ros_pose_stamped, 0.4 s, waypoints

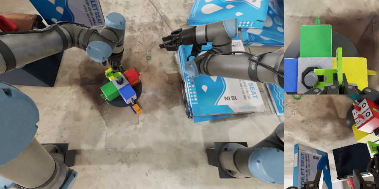R 573 -113 334, 21 79 -57, -93 35 14, 50. L 464 153 235, -15 21 -97, 82 58 0, 6. Camera 75 7 945, 33 -1 -94, -1 -100 1
right_pose: {position: {x: 0.5727, y: -0.1129, z: 0.3335}, orientation: {x: -0.477, y: 0.747, z: 0.312, w: 0.342}}
right_gripper: {position: 0.0501}
left_pose: {position: {x: 0.4639, y: 0.1534, z: 0.2347}, orientation: {x: -0.457, y: -0.880, z: -0.058, w: 0.113}}
left_gripper: {position: 0.0065}

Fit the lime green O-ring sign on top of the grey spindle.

right_pose: {position: {x: 0.5727, y: -0.1128, z: 0.3337}, orientation: {x: -0.477, y: 0.747, z: 0.313, w: 0.342}}
right_gripper: {position: 0.0496}
left_pose: {position: {x: 0.4602, y: 0.1510, z: 0.2347}, orientation: {x: -0.457, y: -0.881, z: -0.058, w: 0.112}}
left_gripper: {position: 0.0000}
